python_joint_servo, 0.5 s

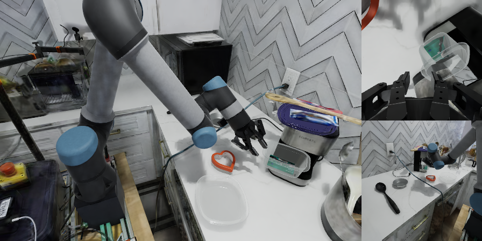R joints -195 -66 121 -184 -118 -119, 596 -139 139, 42 -59 -69, 91 20 37, 36. Camera 179 -496 603, 26 77 -58, 95 -32 -1
arm.servo_j([-3.403, -1.149, 2.116, -3.214, -2.053, -2.078])
arm.gripper.move(0.036)

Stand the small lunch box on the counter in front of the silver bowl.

arm.servo_j([-3.420, -1.099, 2.080, -3.237, -2.046, -2.088])
